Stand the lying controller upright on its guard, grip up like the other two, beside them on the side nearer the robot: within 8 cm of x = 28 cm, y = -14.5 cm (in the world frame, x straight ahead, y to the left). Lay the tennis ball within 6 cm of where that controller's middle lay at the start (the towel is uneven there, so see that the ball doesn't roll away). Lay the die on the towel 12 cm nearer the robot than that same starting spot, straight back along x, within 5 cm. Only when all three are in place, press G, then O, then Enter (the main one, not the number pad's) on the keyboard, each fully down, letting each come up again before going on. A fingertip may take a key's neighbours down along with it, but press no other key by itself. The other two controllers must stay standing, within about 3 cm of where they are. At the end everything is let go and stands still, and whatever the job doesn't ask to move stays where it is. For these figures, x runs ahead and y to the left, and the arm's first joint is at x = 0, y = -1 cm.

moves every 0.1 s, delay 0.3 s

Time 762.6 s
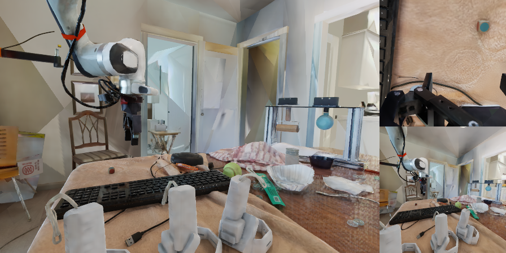C506 R452534426499600501447499585088e415407332

R539501504499494498500
R540505505499494498500
R542507506499494498500
R549508506499493498500
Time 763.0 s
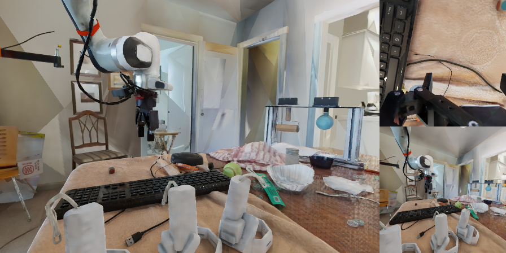C506 R463531424500600502443498582088e418407331

R541508506499495499500
R543508506499494499500
R544507507499494499500
R549507507499493499500
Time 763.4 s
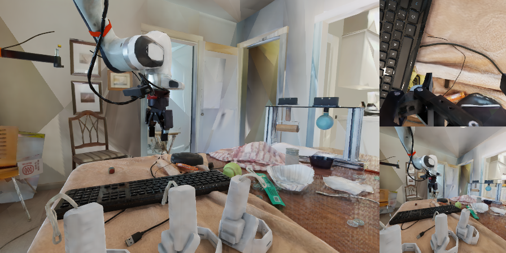C506 R474531423501600502438499578088e421408332

R540507508499495499500
R542508508500495500500
R544508508500494500500
R549508507500493500500
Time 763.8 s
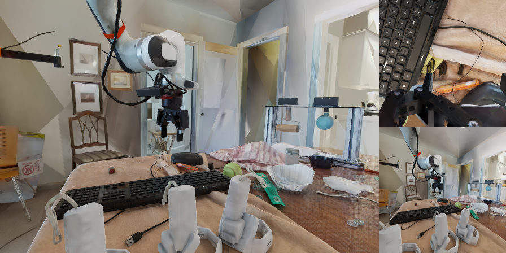C506 R486531422502600502433499574088e425411333

R541508507499494499500
R542509508499494499500
R544509509500494499500
R549509508500493500500
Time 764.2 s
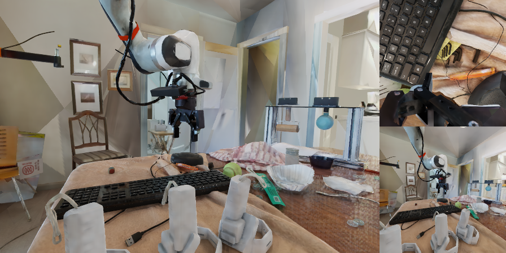C506 R498531421502600503429499570088e430414335

R541509508500495500500
R543510508500495500500
R543510509500494500500
R543510509500493500500
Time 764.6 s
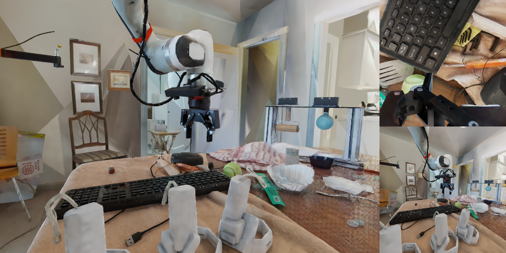C506 R510531420502600503425500566088e434417337

R538510510500495500500
R533510510500495500500
R528510511500496500500
R524510512500496500500
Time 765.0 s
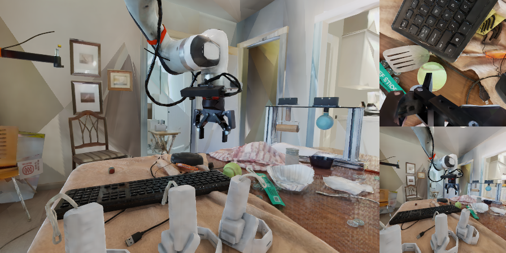C506 R521530419503600504421500561088e440421338

R521510512500497500500
R518510511
R515511511
R514510511501498500500
